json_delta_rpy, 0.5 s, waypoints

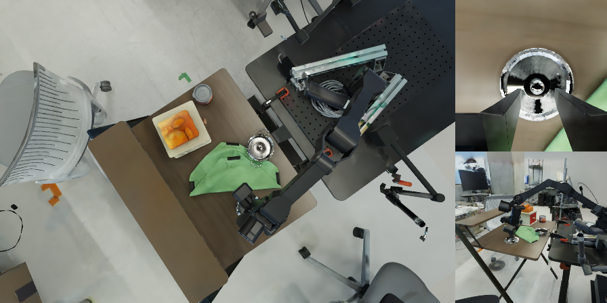R 521 168 37, 23 3 -97, 15 -99 0, 36. Camera 505 -14 985, -2 -4 -100, -85 53 0

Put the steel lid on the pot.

{"arm": {"position": {"x": 3.5, "y": 1.1, "z": -19.0}, "rotation": {"roll": 0.2, "pitch": -0.6, "yaw": -0.1}, "grip": 0.08}}
